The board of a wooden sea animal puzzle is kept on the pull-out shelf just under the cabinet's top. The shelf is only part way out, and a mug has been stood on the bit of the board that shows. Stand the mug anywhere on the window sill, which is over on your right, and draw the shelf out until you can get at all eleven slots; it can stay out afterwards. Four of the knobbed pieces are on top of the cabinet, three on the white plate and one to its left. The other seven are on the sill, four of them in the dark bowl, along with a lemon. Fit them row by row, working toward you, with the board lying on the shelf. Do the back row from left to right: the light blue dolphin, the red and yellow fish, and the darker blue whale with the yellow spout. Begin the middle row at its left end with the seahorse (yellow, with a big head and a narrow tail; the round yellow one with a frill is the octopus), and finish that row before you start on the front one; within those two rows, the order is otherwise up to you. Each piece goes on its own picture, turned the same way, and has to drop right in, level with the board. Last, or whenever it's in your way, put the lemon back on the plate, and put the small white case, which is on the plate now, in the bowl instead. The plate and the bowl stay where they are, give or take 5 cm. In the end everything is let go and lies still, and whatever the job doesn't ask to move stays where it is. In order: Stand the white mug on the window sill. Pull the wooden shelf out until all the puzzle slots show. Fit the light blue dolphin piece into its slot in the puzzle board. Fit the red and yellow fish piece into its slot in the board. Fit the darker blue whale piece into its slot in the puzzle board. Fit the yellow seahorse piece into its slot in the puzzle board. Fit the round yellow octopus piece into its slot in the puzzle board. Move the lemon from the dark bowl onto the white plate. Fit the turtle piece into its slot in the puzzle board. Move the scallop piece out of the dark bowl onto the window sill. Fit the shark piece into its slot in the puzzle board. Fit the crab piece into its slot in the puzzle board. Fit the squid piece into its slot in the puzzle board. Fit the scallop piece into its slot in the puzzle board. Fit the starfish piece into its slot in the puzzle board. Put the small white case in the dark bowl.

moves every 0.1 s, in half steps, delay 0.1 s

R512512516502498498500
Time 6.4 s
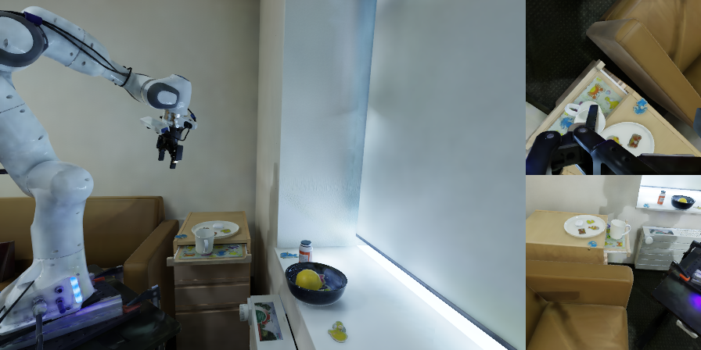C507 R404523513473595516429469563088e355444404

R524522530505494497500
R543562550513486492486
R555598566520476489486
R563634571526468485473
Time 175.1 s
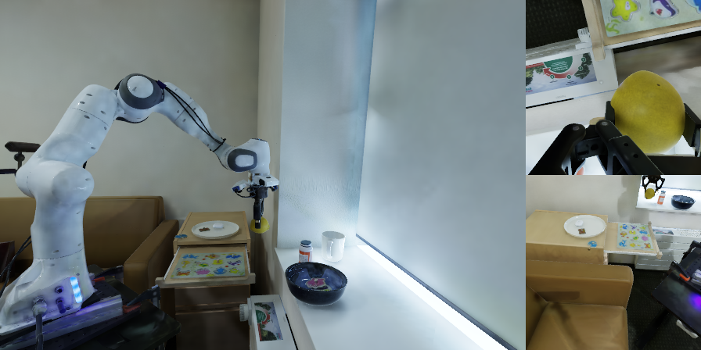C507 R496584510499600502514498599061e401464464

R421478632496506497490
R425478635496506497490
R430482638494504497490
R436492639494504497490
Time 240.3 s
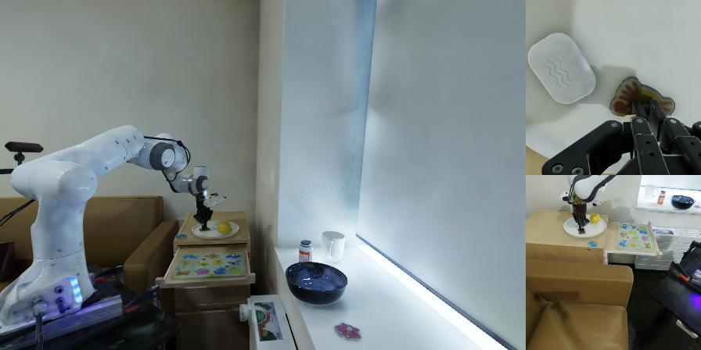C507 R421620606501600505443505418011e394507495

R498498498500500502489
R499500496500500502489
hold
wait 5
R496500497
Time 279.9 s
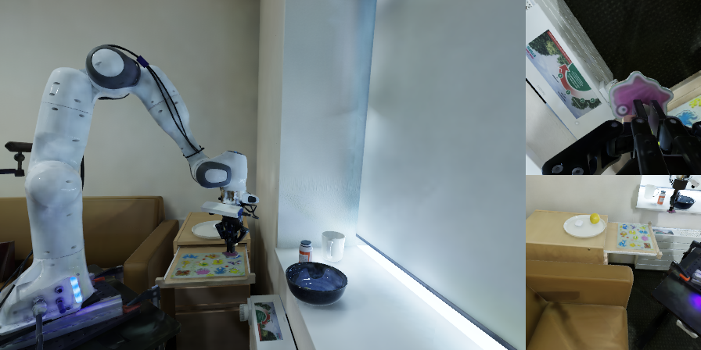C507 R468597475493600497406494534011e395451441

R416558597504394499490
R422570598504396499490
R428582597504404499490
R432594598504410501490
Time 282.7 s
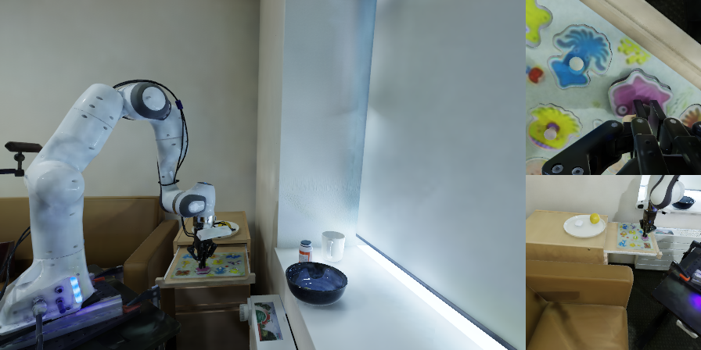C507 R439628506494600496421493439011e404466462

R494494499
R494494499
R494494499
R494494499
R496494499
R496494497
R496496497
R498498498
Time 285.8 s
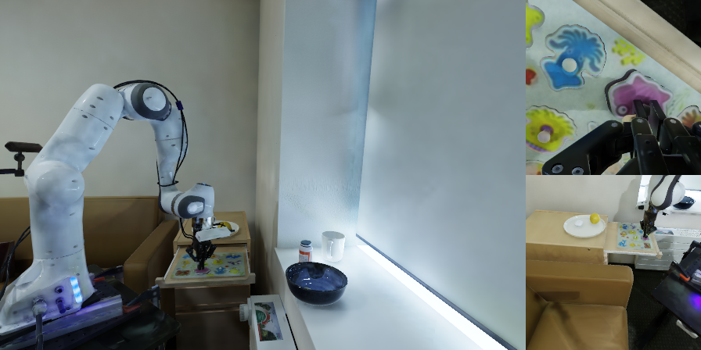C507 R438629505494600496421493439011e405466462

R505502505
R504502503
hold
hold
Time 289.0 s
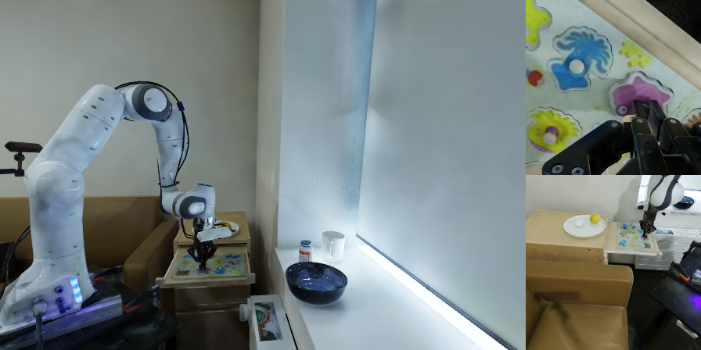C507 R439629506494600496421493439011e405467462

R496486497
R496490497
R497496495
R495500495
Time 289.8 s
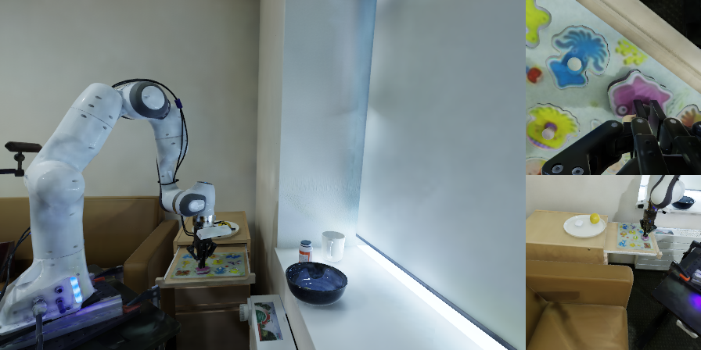C507 R438627506494600495422492438011e404465462

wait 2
R500502502
R500504502
R500506502
R500506502
R502508502
R502508502
R502510502
R502510502
R502512502
R502512502
R502512502
R502512502
R501512504
R503514505
R501514504
R502512502
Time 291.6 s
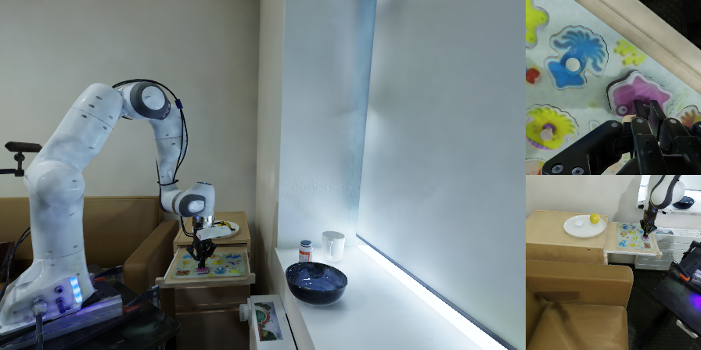C507 R438628505494600495422492438011e404466462

R501508504
R503504505
R503502505
R505502505
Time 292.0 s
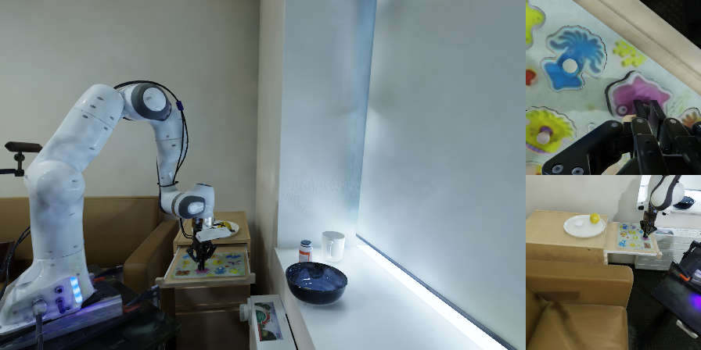C507 R438629505494600495422492438011e405467463

R503504505
R503506505
R502506502
R502506500
R500506500
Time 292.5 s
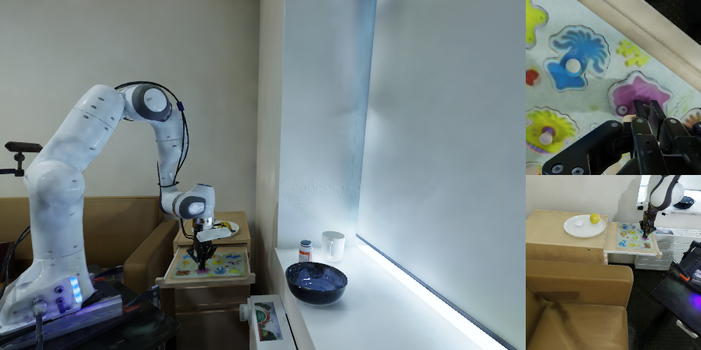C507 R438630506494600495422492438011e405467463

R500506500
R500504500
hold
hold
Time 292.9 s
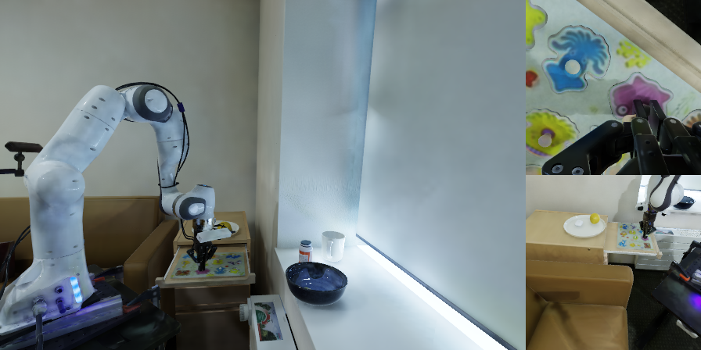C507 R438630506494600495422492438011e405468463

hold
R500500500500500500516
R500500500500500500516
R500500500500500500516
R500500500500500500508
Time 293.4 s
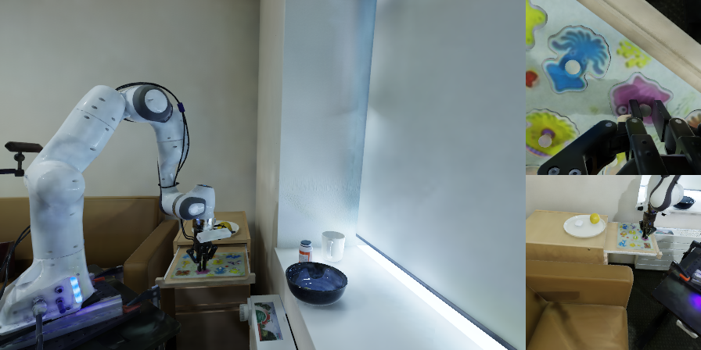C507 R438630506494600495421492439023e405468463

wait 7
R502476502
R504454503
R535426479500520500500
R563402450498540502500
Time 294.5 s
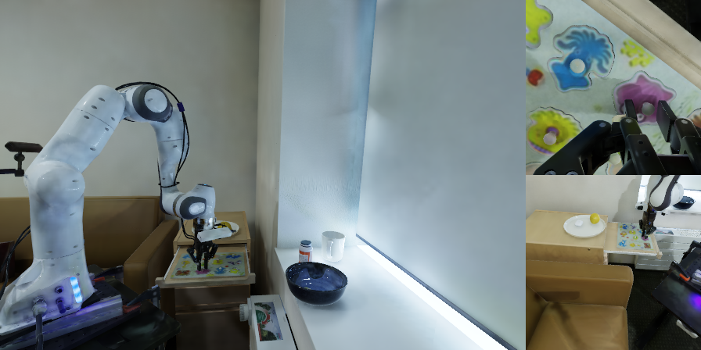C507 R440629507495600496421493439027e405467462

R596394416496562501500
R617396397494576503500
R623406388494588503500
R622416392495596503500
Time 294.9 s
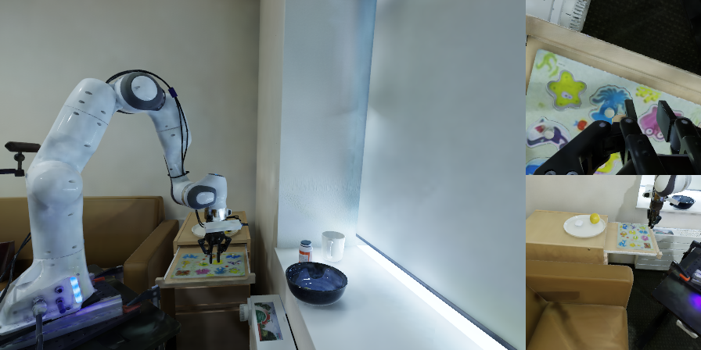C507 R459615494496600495404495471027e404460454

R619424397495604503500
R619430401495608505500
R620432404493612505500
R622432406493616505500
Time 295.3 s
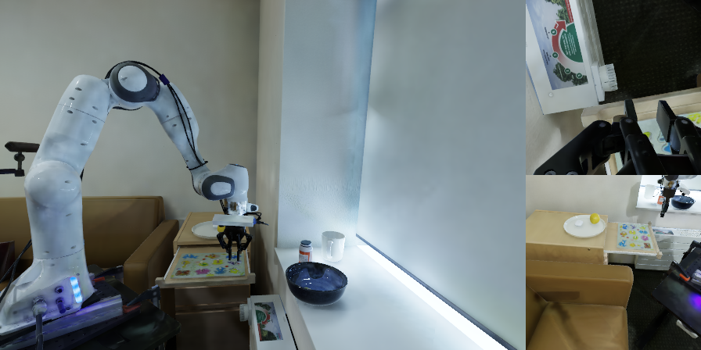C507 R480605477495600495403496525027e405458448

R626436406494616503500
R630444409494616503500
R634456407494614503500
R636464408493614505500
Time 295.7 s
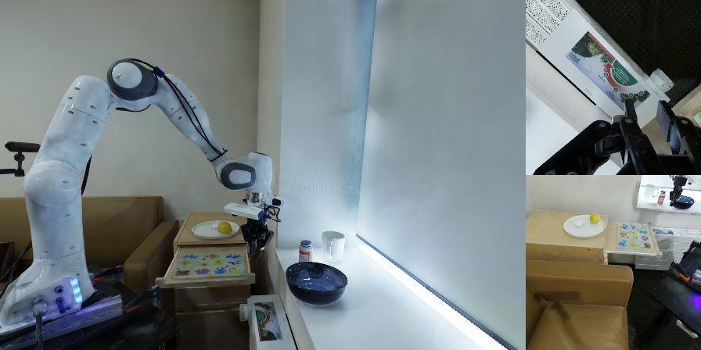C507 R500594461494600495435500576027e409460445

R640474406495610505500
R644482405495606505500
R644510407495596505500
R642534409493588505500
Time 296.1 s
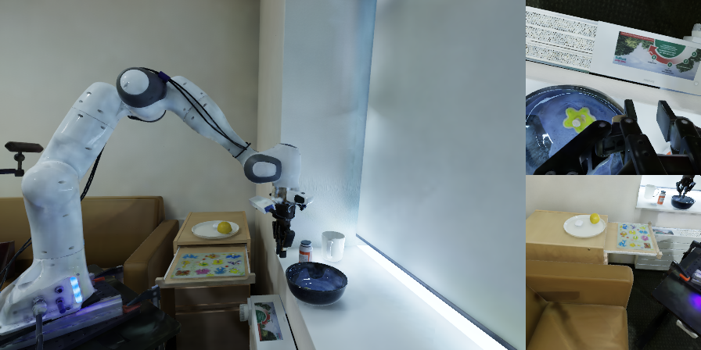C507 R518588446493600495479503598027e417467444

R620562424495572505500
R602582437497560506500
R565584465499540506500
R536578485501526506500
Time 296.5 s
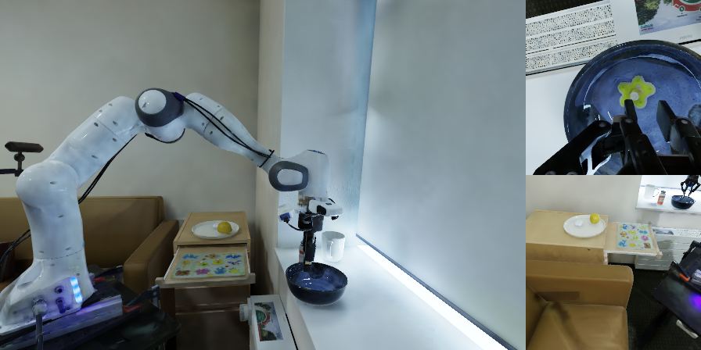C507 R535595433492600495516507598027e429481443

R516550500503514506500
R505524509505508507500
R503504508505504505500
R499494506507504505500
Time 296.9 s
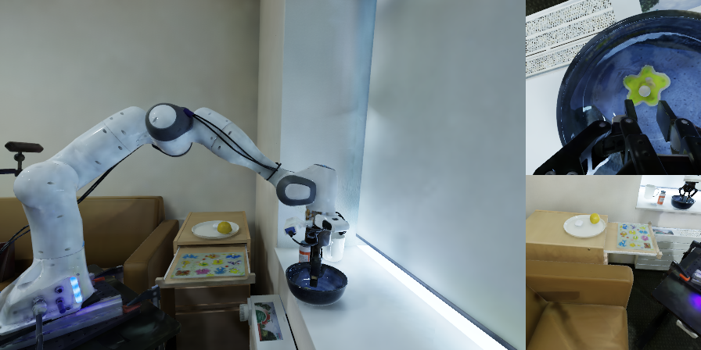C507 R539604432491599493523509597027e434490443

R495494503507504505500
R492498501507504507500
R494500499505502505500
hold
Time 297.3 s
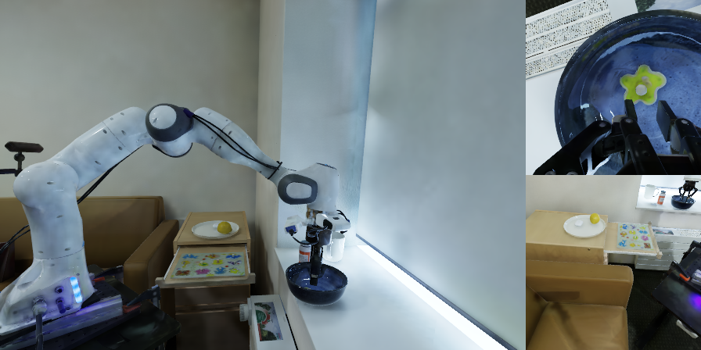C507 R539603432489599495525507597027e435491442

R500504502
R499504504
R499502506
R499502504
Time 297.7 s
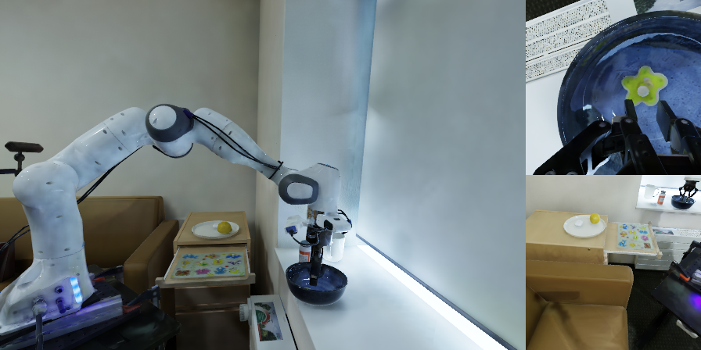C507 R538603432489599496525507597027e435491442

hold
hold
hold
hold
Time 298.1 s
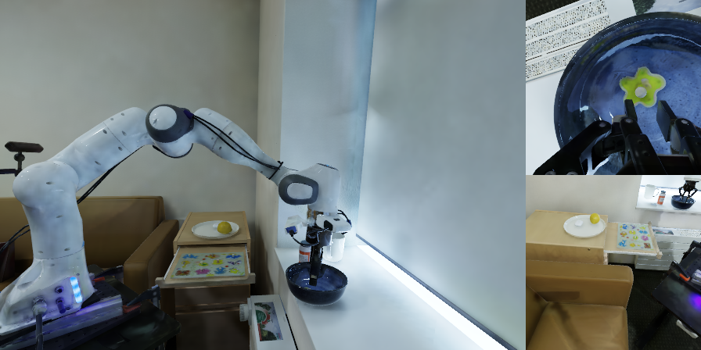C507 R538603432489599496524507597027e435491442

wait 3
R494498501502500498500
R488496502505500497500
R486506502505500497500
R482518501505500495500
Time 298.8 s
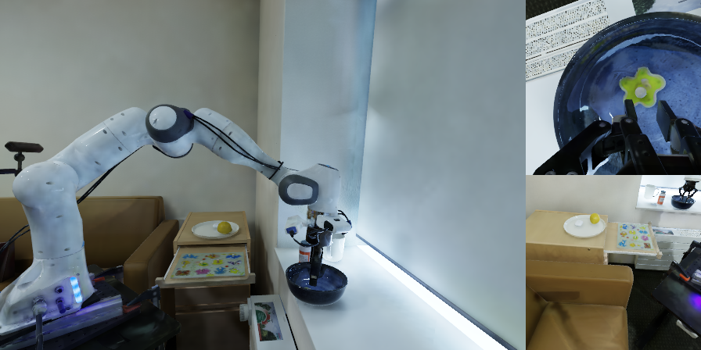C507 R538604432489599497524506597027e435491442

R480522501
R482522500
R484518500
R488514500
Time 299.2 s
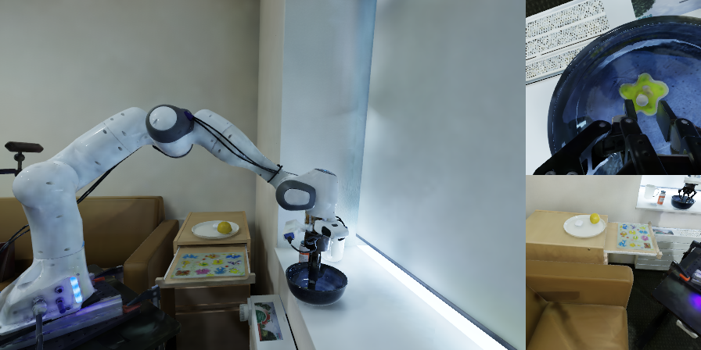C507 R537607433490599498524504597027e435491442

R490510499
R490510499
R492508497
R492506497
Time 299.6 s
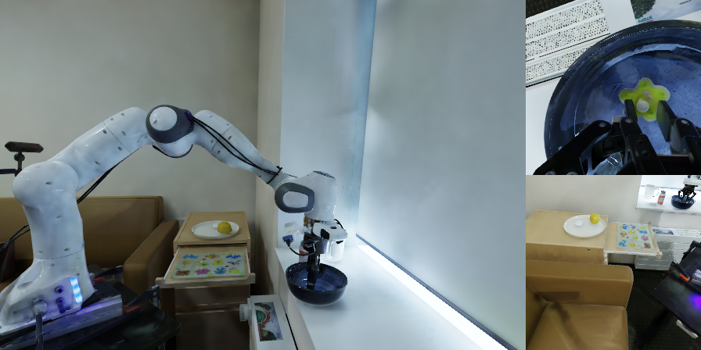C507 R536609433490599498524504597027e435491442

R494504497
R494504497
R494504499
R494502499
R494502499500502498473
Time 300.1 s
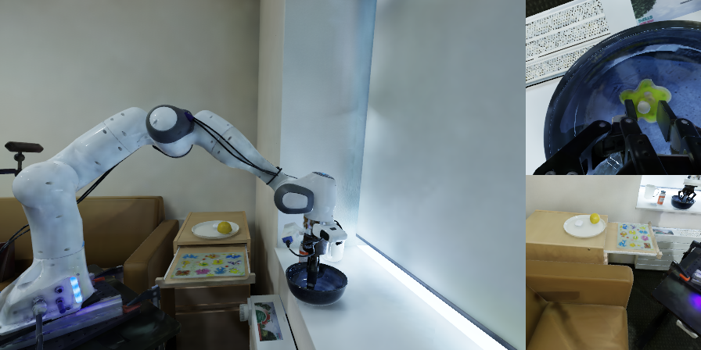C507 R536610432491600498524504597027e435491442

R494498499500500500473
R496494501500500500475
R495492503500500500485
R497492504500500500489
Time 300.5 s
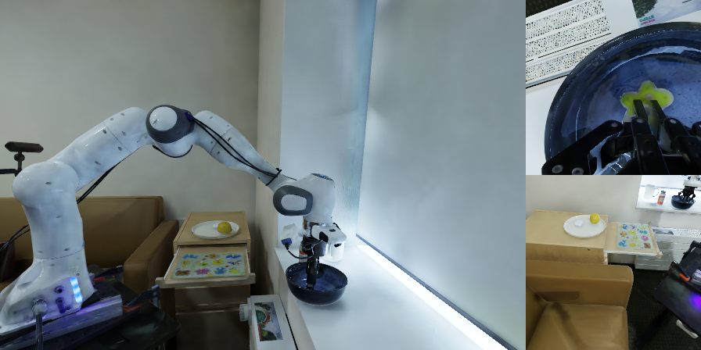C507 R536610432491600498524504597011e435491442

R498496502500500500489
R498498500500500500489
hold
hold
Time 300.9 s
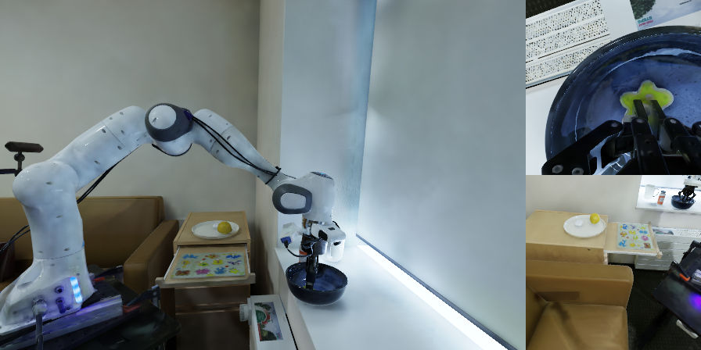C507 R536609432491600499524503597011e434490442

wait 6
R502496500
R502490500
R502466500
R500444500
R491402509498504500490
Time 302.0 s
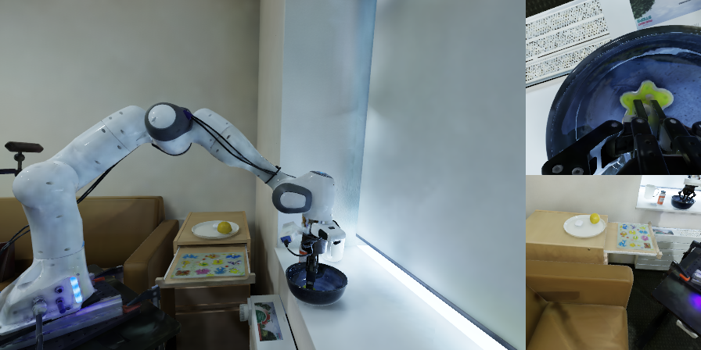C507 R536608433492600499524503597011e434489442

R475368517498506502490
R439370548497508504490
R408384578497512504490
R381440603497514504490
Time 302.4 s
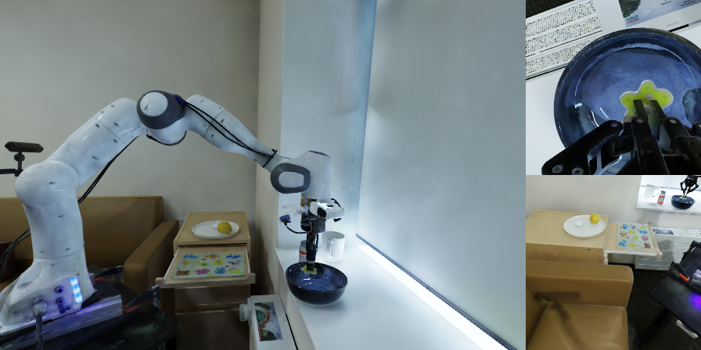C507 R536592438495600500525501597011e428480443

R365488615495514503490
R365530613494516501490
R370552607494516499490
R379562600494518497490
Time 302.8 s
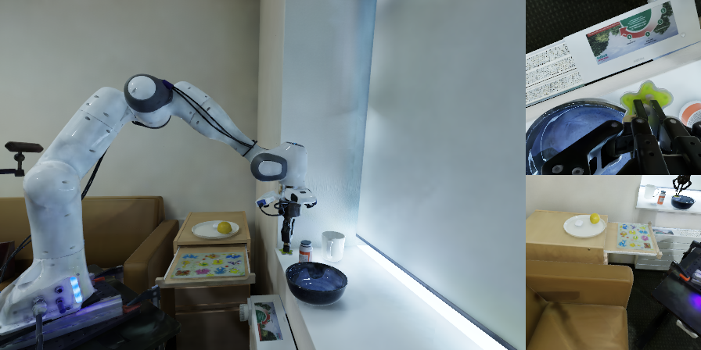C507 R516590460493600501531501595011e416468450

R385564599496518497490
R391564602499518496490
R394564607499518496490
R398566609501518496490
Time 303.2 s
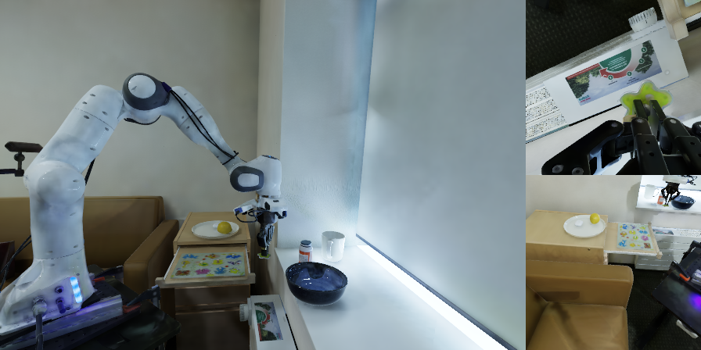C507 R501600475495600500535502594011e410466456

R402568610501518496490
R406572608501518496490
R413578605501518496490
R427580593501516496490
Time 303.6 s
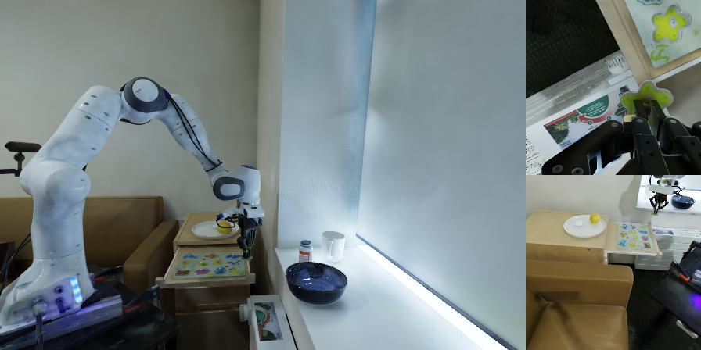C507 R484610493496600501541501591011e405467463

R440580583498514498490
R464574558498512498490
R483568538498512498490
R503554521498510498490
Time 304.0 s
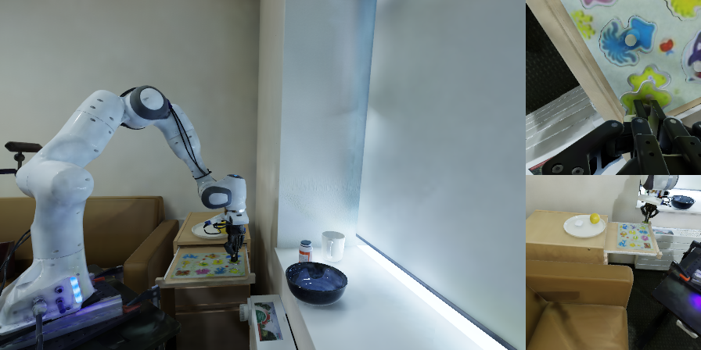C507 R472621505497600501544500590011e402471470

R514542512500508498490
R521532511500508498490
R521526511500506500490
R521522511500506500490
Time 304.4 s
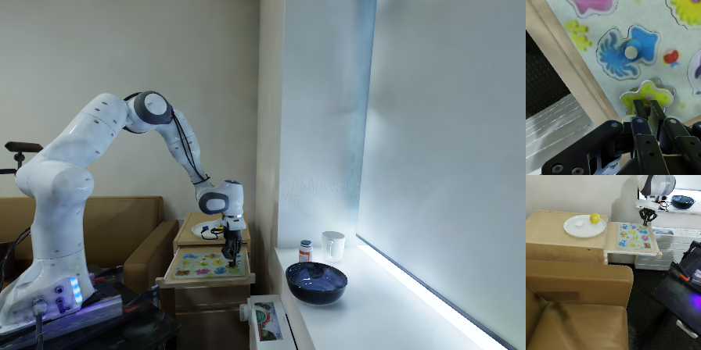C507 R471626506498600501545500589011e403474473

R519520511500506500490
R519518511502506500490
R519516511502506500490
R519516511
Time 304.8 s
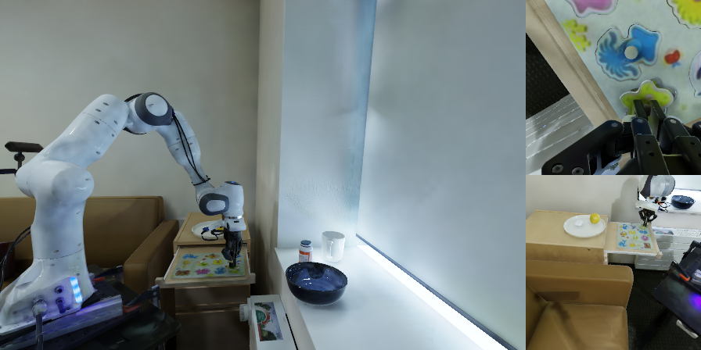C507 R471627506498600501545500589011e403475473

R519514511
R519514511
R517514510
R511510506
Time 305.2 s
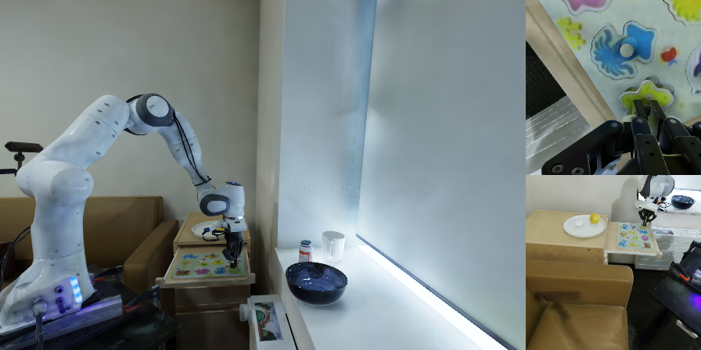C507 R472628507498600501546500589011e404476473

R505506505
hold
R496498501
R494496499
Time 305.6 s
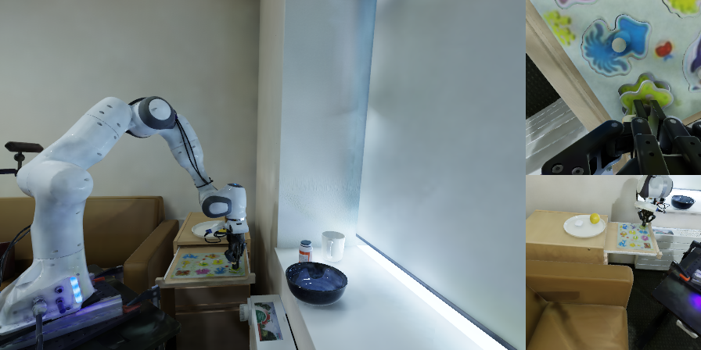C507 R474629507498600501547499588011e405478474

R494496497
R494496497
R494496497
R494496497
R494496497
R496496497
R496496497
R498496498
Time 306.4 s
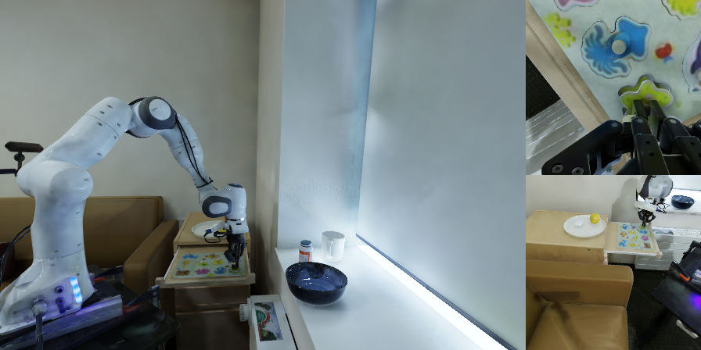C507 R473629507498600501547500588011e405478474

R498494498
R498494498
R498496498
R498496498
R498498498
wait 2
